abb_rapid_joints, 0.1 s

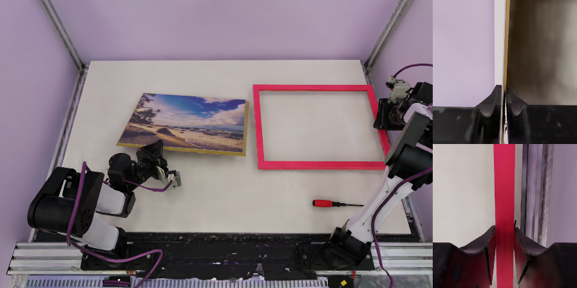R joints -32 120 84 -21 -19 -26, 434 -531 45, 60 1 -80, 0 -100 -1, 20. L joints -10 87 6 64 29 86, 323 203 98, 76 -61 -24, -32 -1 -95, 6. Camera -178 16 968, 50 1 -86, 0 -100 -1
T_ROB_R: MoveAbsJ [-32.5,120.5,83.5,-20.6,-19.4,-26.1], vmax, fine, tool0;
T_ROB_R: g_MoveTo 20.5;
T_ROB_L: MoveAbsJ [-9.6,86.6,6.3,64.4,28.7,86.0], vmax, fine, tool0;
T_ROB_L: g_MoveTo 5.9;

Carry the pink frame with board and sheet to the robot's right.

T_ROB_R: MoveAbsJ [-32.3,122.5,82.4,-17.1,-19.0,-26.2], vmax, fine, tool0;
T_ROB_R: g_MoveTo 0.0;
T_ROB_L: MoveAbsJ [-9.3,87.1,5.2,65.4,28.9,84.6], vmax, fine, tool0;
T_ROB_L: g_MoveTo 0.0;
